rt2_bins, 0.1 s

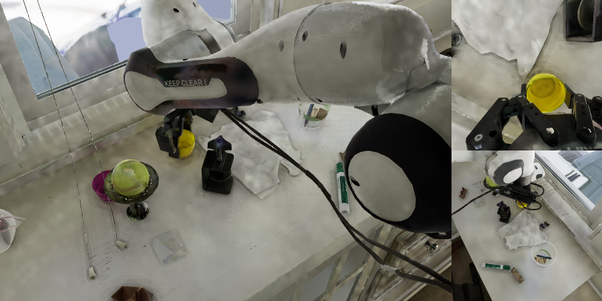R 643 183 26, 1 0 -100, -73 69 0, 59. Camera -6 360 744, 62 -26 -74, -39 -92 0

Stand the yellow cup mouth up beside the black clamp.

0 121 130 136 128 128 133 201
